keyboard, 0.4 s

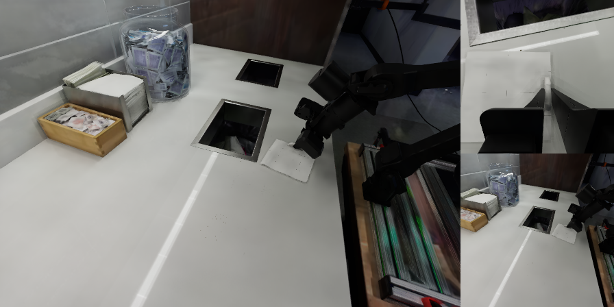R 222 382 482, -40 89 22, 49 1 87, 7. Camera 398, 5 67 74, 100 -8 0

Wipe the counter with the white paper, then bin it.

> d26 r2 w81 x7
